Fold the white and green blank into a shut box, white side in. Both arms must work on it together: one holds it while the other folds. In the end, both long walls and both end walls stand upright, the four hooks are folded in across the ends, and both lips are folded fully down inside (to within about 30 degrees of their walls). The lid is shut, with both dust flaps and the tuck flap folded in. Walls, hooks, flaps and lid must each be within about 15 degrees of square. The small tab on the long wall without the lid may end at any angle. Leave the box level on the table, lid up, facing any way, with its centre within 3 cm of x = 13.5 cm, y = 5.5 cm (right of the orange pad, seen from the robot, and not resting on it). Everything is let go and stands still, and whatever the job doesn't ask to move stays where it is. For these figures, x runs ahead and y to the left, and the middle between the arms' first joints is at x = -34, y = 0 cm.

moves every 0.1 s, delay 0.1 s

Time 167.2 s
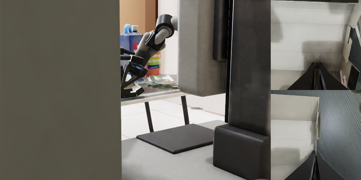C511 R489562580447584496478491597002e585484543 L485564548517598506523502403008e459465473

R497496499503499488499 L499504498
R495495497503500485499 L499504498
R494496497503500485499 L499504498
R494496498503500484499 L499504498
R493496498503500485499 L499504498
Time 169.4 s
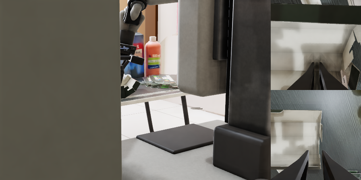C511 R487547577478597496477499597021e571471547 L485564548517598506523502403008e459465473

R535501497495501507500 L500504497
R531510497496501505500 L500504497
R522511496496500507500 L500503498
R520511496496500507500 L500503498
R517510500497501503500 L500503498
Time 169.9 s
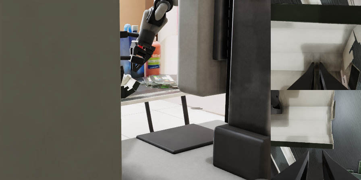C511 R500548574465593487477505597021e589471547 L485564548517598506523502403008e459465473

R507510500 L500503498
R498509499 L500503498
R496509499 L500503497
R499510500 L500503497
R499508501 L500503498
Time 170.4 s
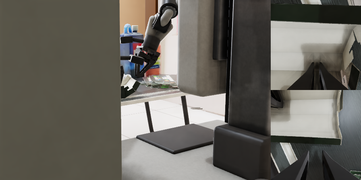C511 R502552573463592484477508597021e592473546 L485564548517598506523502403008e459465473

R499507501 L500504498
R499507501 L500503498
R499507501 L500503498
R499507501 L500504497
R500504502 L500503498
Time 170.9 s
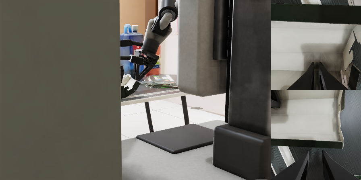C511 R501555573463591484477508597021e591475546 L485564548517598506523502403008e459465473

R500502502 L500503498
R501502502 L500504497
R501502502 L500504497
R501501502 L500503498
R501501503 L500503498
R501501502 L500503498
L500504497
L500504497
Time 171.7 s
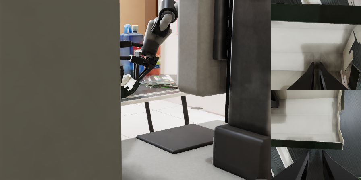C511 R501556573463591484477507597021e591475546 L485564548517598506523502403008e459465473

L500503498
L500503498
R496501500500501500500 L500503498
R491501501 L500503497
R489497499 L500504497
R489492498 L500503498
R490491497 L500503498
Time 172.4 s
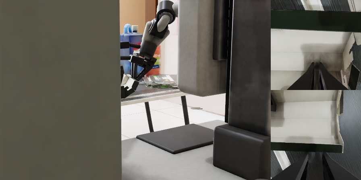C511 R499556573463592485478507597021e589476546 L485564548517598507523502403008e459465473

R489490497 L500503497
R488490497 L500503497
R488491497 L500503498
R487492496 L500503498
R489494496 L500503497
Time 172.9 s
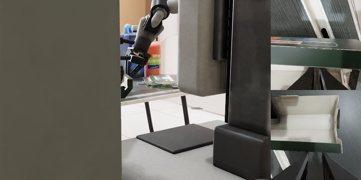C511 R493553572462591485478506597021e585476546 L485564548517598507523502403008e459464473

R493496497 L499494497
R497498499 L499485497
R504487501501501497500 L496464497
R509476501503501494500 L488445498
R501471502505500492500 L483454487500500500500
